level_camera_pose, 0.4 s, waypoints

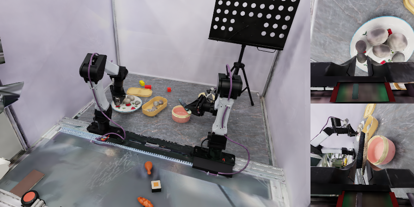R 195 713 1014, -79 18 58, 36 90 22, 32. L -244 770 1161, -21 92 34, 94 9 34, 34. Camera 817, 0 56 83, 100 0 0
R549678504421518558536590522032 L439693540479592534594509534034

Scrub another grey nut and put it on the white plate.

R549678503420517558536591523000 L438695539477592532593511535000
